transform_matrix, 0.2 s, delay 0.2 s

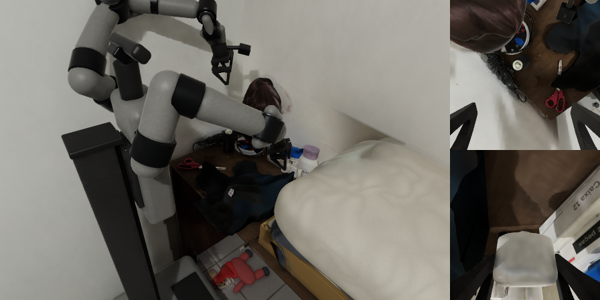R 527 -96 83, 22 -34 -91, 87 49 2, 53. L 399 146 414, 30 -2 -95, -66 -73 -19, 89. Camera -196 -680 763, 48 67 -56, 82 -58 0
right matrix: -0.442 0.871 0.216 0.527 0.801 0.491 -0.343 -0.096 -0.405 0.021 -0.914 0.083; gripper: 0.053
left matrix: 0.691 -0.656 0.304 0.399 -0.684 -0.729 -0.021 0.146 0.235 -0.193 -0.953 0.414; gripper: 0.089

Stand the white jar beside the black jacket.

right matrix: -0.214 0.972 0.101 0.520 0.890 0.236 -0.390 -0.111 -0.403 0.006 -0.915 0.067; gripper: 0.047
